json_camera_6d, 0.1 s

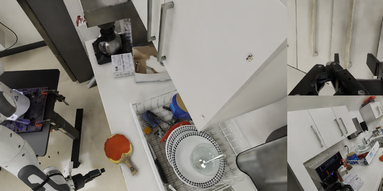R -241 436 1045, 73 -9 68, 50 -60 -62, 53. Camera 1071, -1 -45 -89
{"arm": {"position": [-0.241, 0.436, 1.045], "rotation": [-0.466, -0.793, 0.391, 0.500, -0.601, -0.623], "gripper": 0.053}}

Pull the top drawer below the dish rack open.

{"arm": {"position": [-0.201, 0.464, 1.077], "rotation": [-0.352, -0.834, 0.425, 0.380, -0.542, -0.750], "gripper": 0.054}}
